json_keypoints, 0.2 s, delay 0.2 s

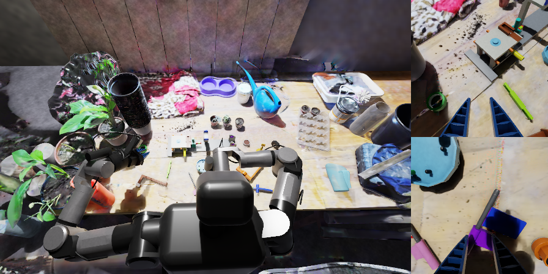R 283 -42 46, 4 5 -100, -2 -100 -5, 29. L 410 311 171, 60 -48 -64, -63 -78 0, 23. Camera -89 27 1154, 51 -2 -86, -3 -100 1
{"right": {"points": [278.4, -48.2, 165.2, 283.9, -17.5, 46.8, 283.1, -66.4, 44.2]}, "left": {"points": [337.8, 367.8, 248.1, 396.2, 293.7, 170.8, 423.2, 327.4, 171.0]}}

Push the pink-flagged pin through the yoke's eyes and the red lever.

{"right": {"points": [240.3, 26.4, 163.7, 221.8, 61.4, 47.7, 240.9, 15.8, 41.6]}, "left": {"points": [337.9, 367.8, 248.2, 396.2, 293.6, 171.0, 423.3, 327.3, 171.2]}}
